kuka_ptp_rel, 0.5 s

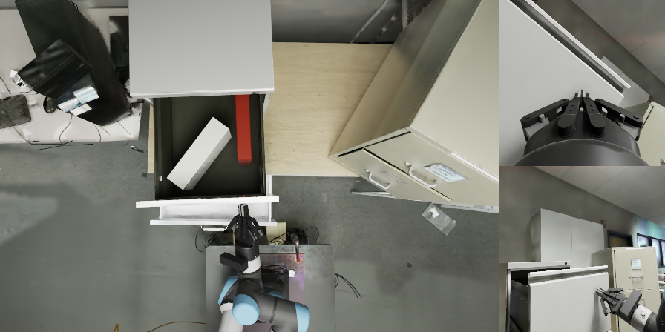R joints -197 -133 126 -14 70 -213, 401 106 543, 94 7 34, -16 -78 60, 1. Camera 473 91 1502, 6 0 -100, -1 -100 0

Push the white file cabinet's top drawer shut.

PTP_REL {A1 2.23, A2 11.23, A3 -7.11, A4 0.35, A5 -0.42, A6 -1.68}
GRIP(0.1)
